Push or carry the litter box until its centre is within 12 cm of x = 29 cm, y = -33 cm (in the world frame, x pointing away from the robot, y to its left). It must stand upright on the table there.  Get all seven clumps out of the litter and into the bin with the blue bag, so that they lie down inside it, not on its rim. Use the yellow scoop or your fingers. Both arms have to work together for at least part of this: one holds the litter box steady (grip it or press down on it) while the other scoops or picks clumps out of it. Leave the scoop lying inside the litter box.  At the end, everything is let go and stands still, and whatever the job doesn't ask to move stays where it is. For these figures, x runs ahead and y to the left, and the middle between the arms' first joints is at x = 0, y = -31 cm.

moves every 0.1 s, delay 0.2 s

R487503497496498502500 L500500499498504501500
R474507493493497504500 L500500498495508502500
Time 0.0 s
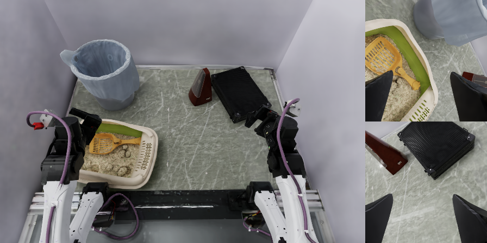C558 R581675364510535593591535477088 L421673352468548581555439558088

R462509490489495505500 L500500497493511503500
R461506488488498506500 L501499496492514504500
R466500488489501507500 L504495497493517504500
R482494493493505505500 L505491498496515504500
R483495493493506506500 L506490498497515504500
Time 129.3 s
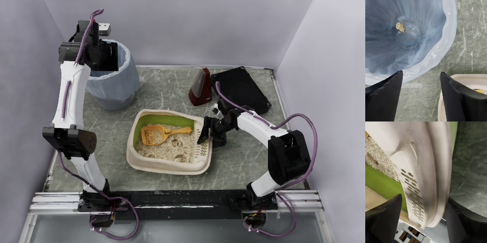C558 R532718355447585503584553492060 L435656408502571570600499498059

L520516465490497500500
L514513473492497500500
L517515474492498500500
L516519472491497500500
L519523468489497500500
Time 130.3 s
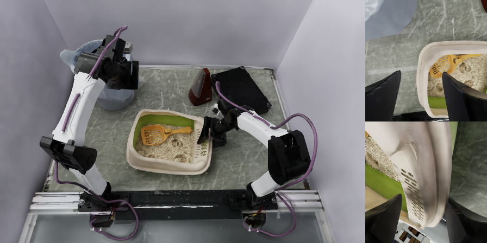C558 R532718355447585503584553492060 L455663387507582557600495494064

L515521475490497501500
L515523475490497501500
L519528471488497501500
L513523477491497501500
L515523477491497501500
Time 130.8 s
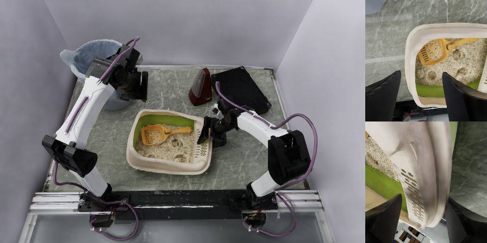C558 R532718355447585503584553492060 L464670378509588546600493493064

L515524476490497501500
L519528472489498501500
L514523478491498501500
L516524476490498501500
L518525477490498500500
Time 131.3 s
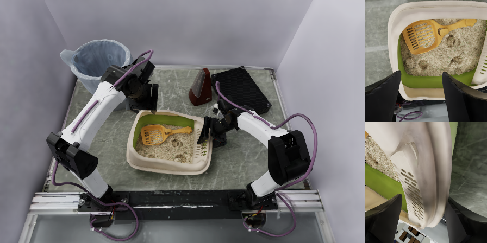C558 R532718355447585503584553492060 L472677370510592538599493492064

L522530472487499500500
L517526477489499501500
L519527478489499500500
L520531478489499501500
L523539475486499501500
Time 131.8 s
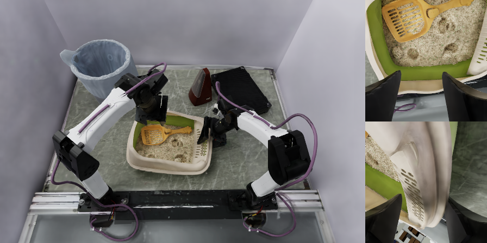C558 R532718355447585503584553492060 L481683360512595528599491490064

L519532482489499501500
L522533481489499501500
L522534480489499501500
L524539476488499501500
L518534481490499502500
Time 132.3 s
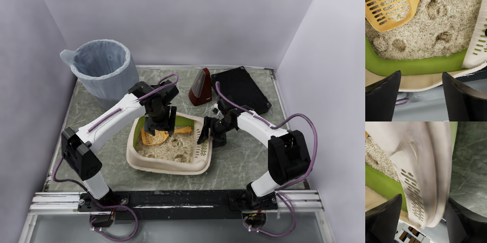C558 R532718355447585503584553492060 L488691353512598517599489490064

L519535480490499502500
L519536481490499501500
L519540479489499502500
L515537482490499502500
L512535486492499502500
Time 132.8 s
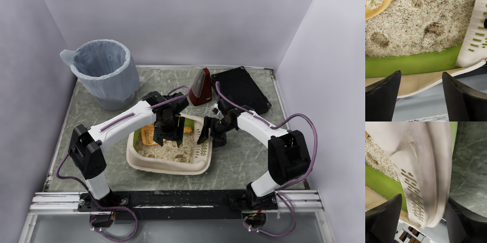C558 R532718355447585503584553492060 L496701345513599507599488489064

L508531489494499501500
L506530491495499502500
L504530492495499503500
L503528492495499503500
L501525493495499503500
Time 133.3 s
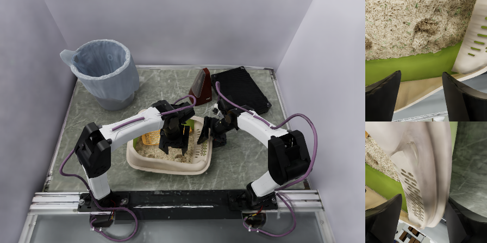C558 R532718355447585503584553492060 L501709342513599503599487489064

L500523492495499503500
L499522493496499503500
L498523492496499503500
L498523491495499504500
L498520493495499504500
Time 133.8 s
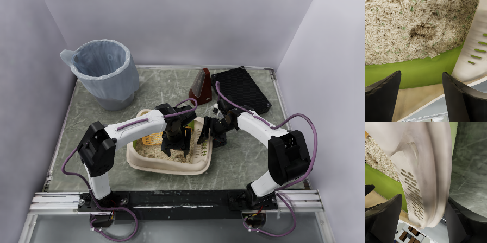C558 R532718355447585503584553492060 L502713341514599502598486489064

L497517494496499504500
L495515495496499504500
L495513494497499504500
L494513494497499504500
L494513494496499504500
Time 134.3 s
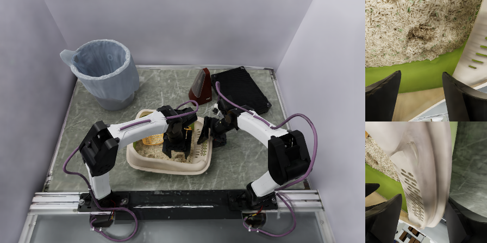C558 R532718355447585503584553492060 L503715340514599501598486489064

L494511495497499504500
L496508497498499503500
L497504498
hold
hold
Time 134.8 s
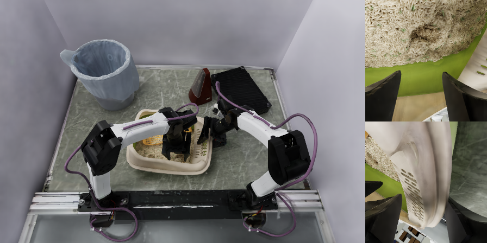C558 R532718355447585503584553492060 L502718339511599498599489491064

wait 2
L500514500
L500529500
L501529500
L504526503
L507519505501500497500
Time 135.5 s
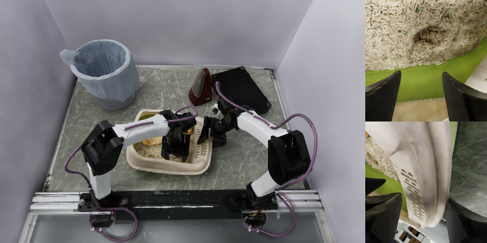C558 R532718355447585503584553492060 L500724337509600496599491491064

L507515506502500497500
L505514504
L504510503
L504507503
L503504502
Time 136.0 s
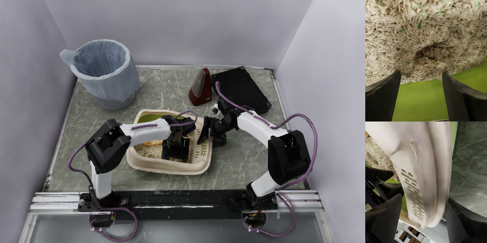C558 R532718355447585503584553492060 L501731338510599497599490491064

L503504502
L502503501
L501503501
L501502501500501499460
L501502501500501499460
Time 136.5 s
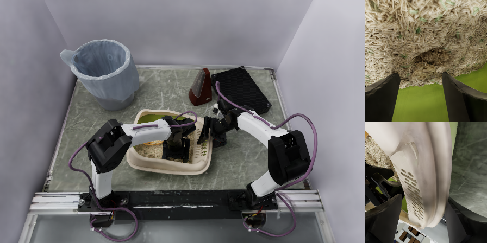C558 R532718355447585503584553492060 L502731338511599498599489491064

L501501501500501499460
L501501500500501500471
L500501500500501500471
L500501500500500500471
L500498501
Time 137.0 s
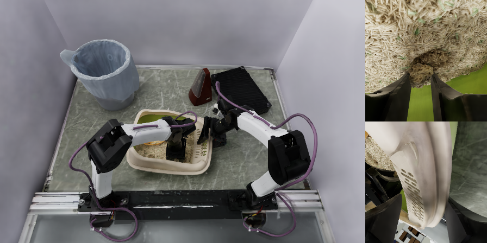C558 R532718355447585503584553492060 L502732338511599497599489491029

L500496500
L500486500
L500475500
L501456501
L502438502
L502445502
L498458499
L494475495
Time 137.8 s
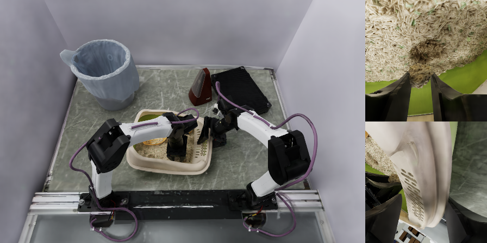C558 R532718355447585503584553492060 L504722340511599498599489491029

L495484496
L498485498
L500485500
L501485501
L503487502502500497490
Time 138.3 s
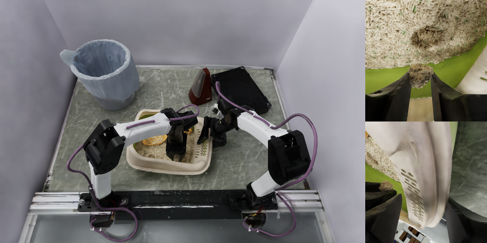C558 R532718355447585503584553492060 L502720339509600496599491491029

L502491501
L501497500
hold
L501503500
L501503500
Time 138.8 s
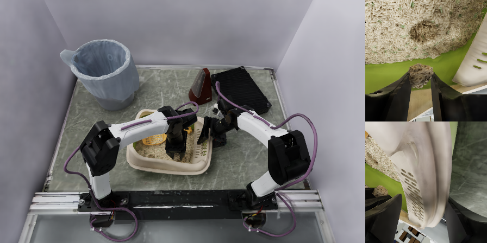C558 R532718355447585503584553492060 L502715339512599498599488491029

L501502500
L501503501
L501502501
L501502501
L501502500
L501502500
L497492504501500501490
L494481507502500501490
L483467518506499501490
L470457527509498502490
L455453537513496503490
L447449543516496503490
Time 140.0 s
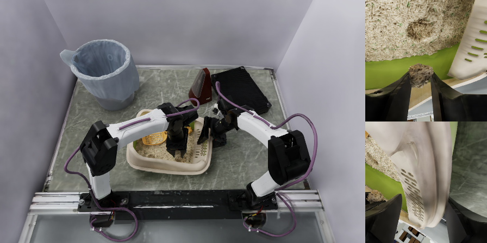C558 R532718355447585503584553492060 L502709342514599500599487490029

L445449543518497504490
L445453543518498505490
L445456542518498506490
L444457542518498506490
L444456542519498506490
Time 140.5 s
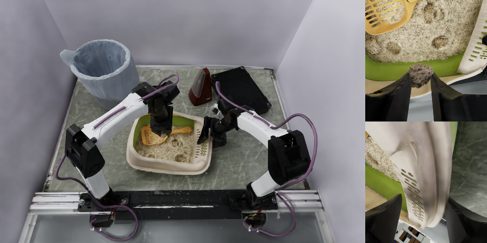C558 R532718355447585503584553492060 L486691359513597519599487495029

L445455542520498506490
L445454542520498506490
L445454543520498507490
L445455544520498507490
L446457544520498507490
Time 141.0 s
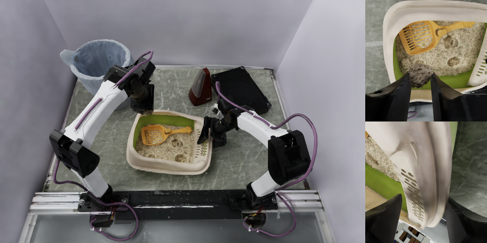C558 R532718355447585503584553492060 L468675375510591540599490497029

L452466541517499507490
L458473539515499507490
L463479539513499506490
L475486531510500505490
L474485533511499504476
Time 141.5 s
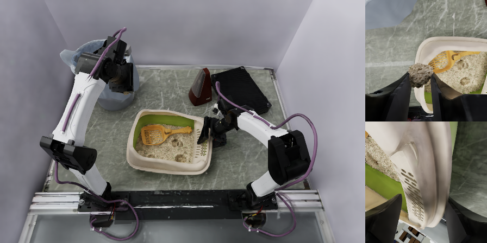C558 R532718355447585503584553492060 L451662388505582557600495499024

L474484536512499503477
L469480542514499503477
L475483535512499502490
L476487536511500502490
L476489538511500502490
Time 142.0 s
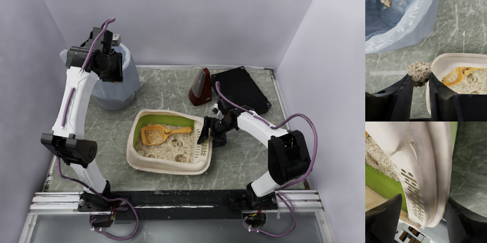C558 R532718355447585503584553492060 L441658398501577564600498501024

L470488545512499502490
L475490537510499501490
L476495538509499501490
L477499538508500501490
L474501545509499501490
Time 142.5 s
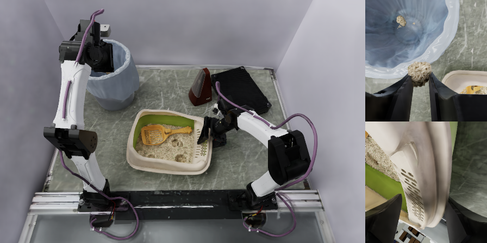C558 R532718355447585503584553492060 L433657408499573568600500503024

L477500537508499501490
L479507536507499502490
L481510535506500501490
L479513541507499501490
L481511535506499501490
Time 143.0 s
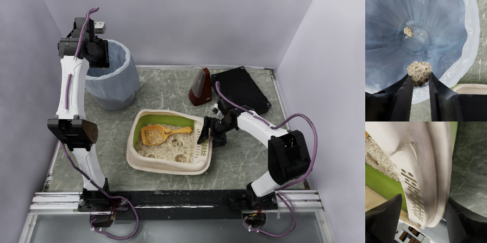C558 R532718355447585503584553492060 L426662419498572570600500503024

L482516534505498501490
L485518532505499501490
L485520535506499501490
L486517530505499501490
L486527529503498501490
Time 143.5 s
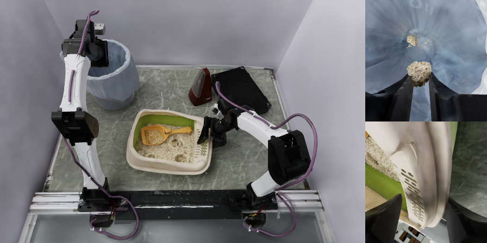C558 R532718355447585503584553492060 L422670427497572569600500504024

L487534528501498501490
L488537529501498501490
L488532525
L488530522501498501490
L489524518
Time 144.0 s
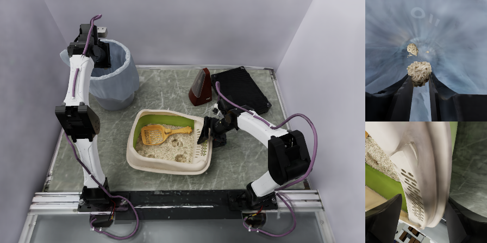C558 R532718355447585503584553492060 L420680435496573568600500505024

L489519518502498501490
L490519516502498501490
L490519515
L490514514502498501490
L490511513503498501490
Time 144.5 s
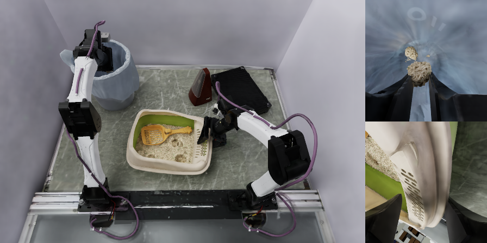C558 R532718355447585503584553492060 L420690439496575566600500505024

L490512512502498501490
L490511513503497501490
L490511512503497501490
L490508511503497501490
L490507509502498501490
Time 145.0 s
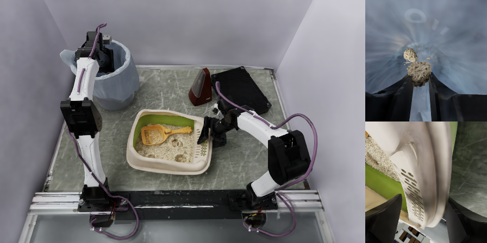C558 R532718355447585503584553492060 L420693441496576565600500505024

L490507508502498501490
L490506507502498501490
L490503507503497501490
L490502507503497501490
L491502506502498501490
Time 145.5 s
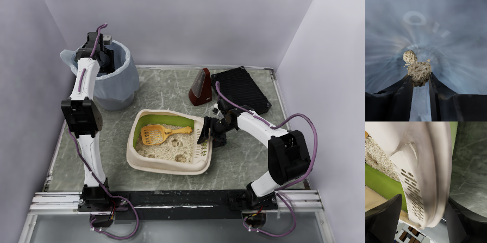C558 R532718355447585503584553492060 L419694441496575566600500505024

L493503504
L496503502
L499503501
hold
hold
